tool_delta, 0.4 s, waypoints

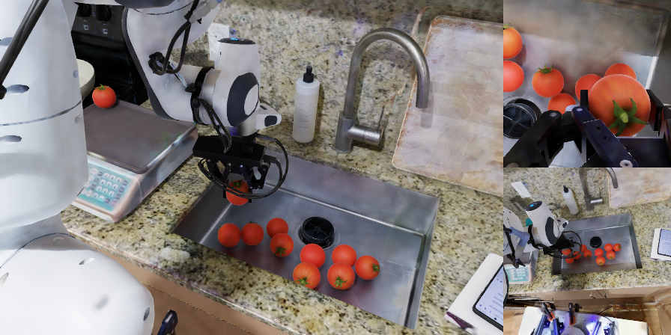R -29 630 675, 0 99 -11, -96 3 28, 54. Camera 825, 0 63 77, 100 0 0

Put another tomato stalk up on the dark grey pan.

R473641389502498478459
